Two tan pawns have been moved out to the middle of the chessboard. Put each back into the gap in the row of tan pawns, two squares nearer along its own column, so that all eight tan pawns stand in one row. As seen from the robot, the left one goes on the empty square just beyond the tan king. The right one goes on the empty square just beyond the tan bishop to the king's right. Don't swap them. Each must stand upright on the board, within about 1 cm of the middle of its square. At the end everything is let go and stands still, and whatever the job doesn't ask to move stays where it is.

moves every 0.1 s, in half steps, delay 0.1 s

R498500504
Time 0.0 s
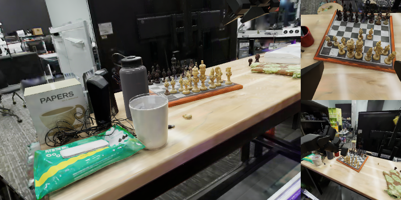C520 R565501418458561567585500553087

R493500517499502498500
R483498534496504498500
R475502552494506499500
R469508566493506497500
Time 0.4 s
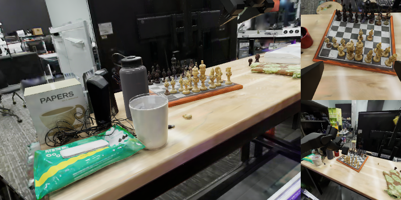C520 R562501424460564566586501551087

R462516578492508496500
R458524589494508495500
R455538596492510496500
R456550600491510494500
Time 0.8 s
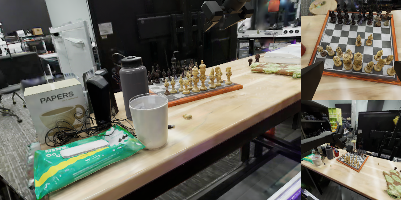C520 R555506439465568564588501548087

R454560601491510494500
R456572597491510494500
R460580589491510494500
R465584581492510496500
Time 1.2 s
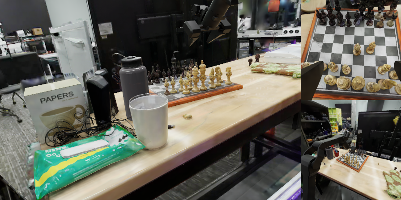C520 R545523461473575561591500541087

R469584571494508495500
R478580559494508495500
R484566546495506496500
R489548532
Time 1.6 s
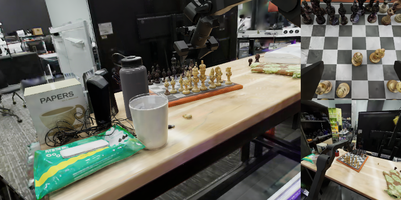C520 R540539472479579558593498536087

R494528519
R500510510
hold
hold
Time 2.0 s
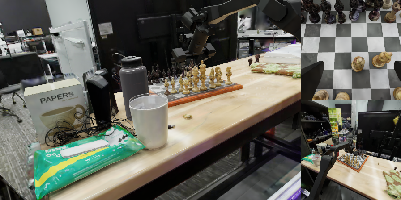C520 R539543475479579558593498536087

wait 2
R500502503500502500495
R499506506500502500495
R499510506500502500490
R501512504500500500490
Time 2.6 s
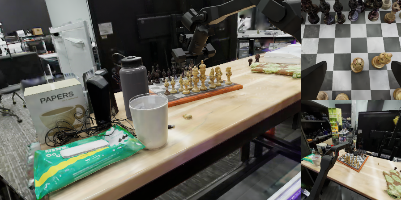C520 R539544475480579558594498535078

R501506504502500499490
R501508504502500499490
R500508503500502500490
R500508503500502500490
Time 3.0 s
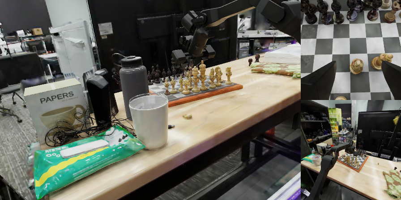C520 R539546476480578559594498534056

R500506503500500500490
R499506506500500500490
R499508506500500500490
R499508506500500500490
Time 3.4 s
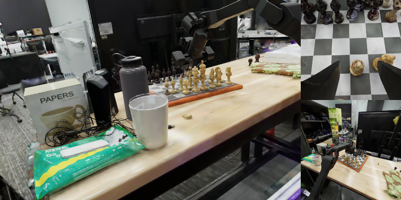C520 R539547477480578559594498534037

R499504506500500500495
R498506504500500500490
R499506506500500500492
R499508506
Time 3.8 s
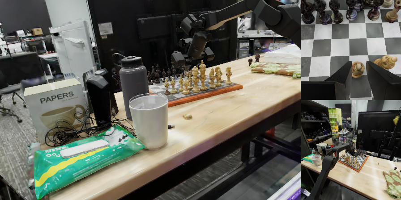C520 R539548478480578559594498534020

R498506504
R500502503
R498500501
R498502501500500500495
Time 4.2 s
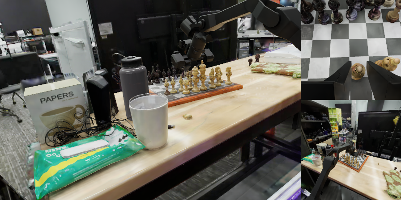C520 R539550479480578559594498534018

R500500500500500500495
R500500500500500500491
R500500500500500500495
R500498500500500500495
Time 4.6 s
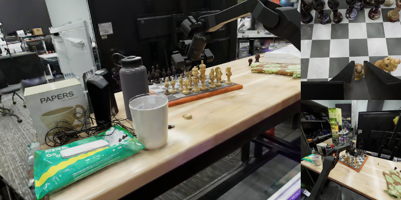C520 R539550479480579559594498534006

R500500500500500500495
R500498500500500500495
R500500500500500500495
R500500500500500500505
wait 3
R502492499
R503484498497502502500
R512488489489508505500
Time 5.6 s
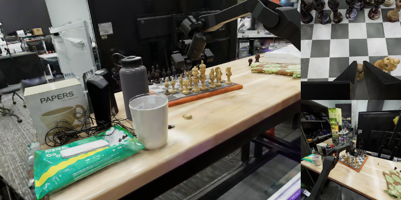C520 R539549479480579558594498534006

R518492485484512509500
R515500490487510506500
R513500491489508505500
R515500487488508504500
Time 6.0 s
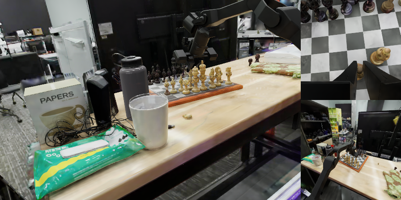C520 R542548477480583553596505527006

R517502486486510505500
R511498492489508505500
R509500491491506504500
R510500490491506504500
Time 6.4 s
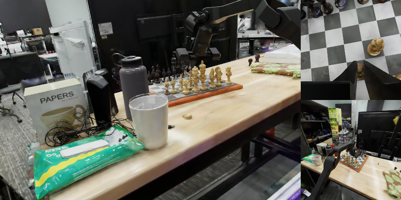C520 R545548474481586547597510521006

R513504491491506504500
R511500492491506504500
R511502492492506503500
R507500493492506503500
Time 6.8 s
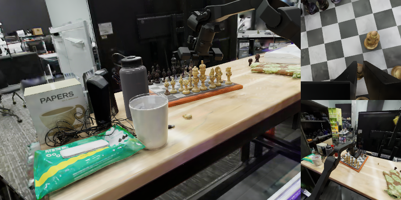C520 R547548472480588542598514516006

R505502497
R505502497496502501500
R507504495496504501500
R507504495494504502500
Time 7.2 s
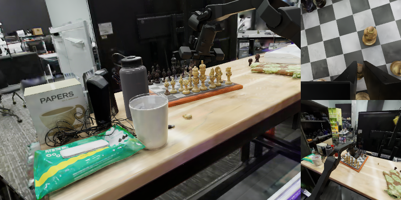C520 R548548471480589540598515513006

R505504494494504502500
R508504494494504502500
R508504494494506502500
R504504495495504503500
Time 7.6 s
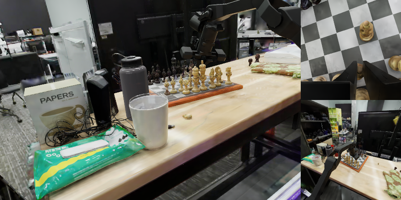C520 R549549470480591537598517510006

R502506496
R503508498497500500500
R504510499496502498500
hold
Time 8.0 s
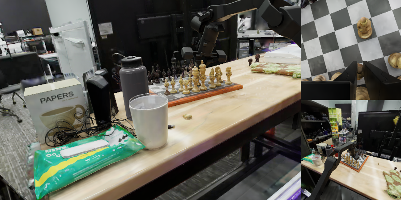C520 R550550469480591536598518509006

hold
hold
hold
R500500500500500500517
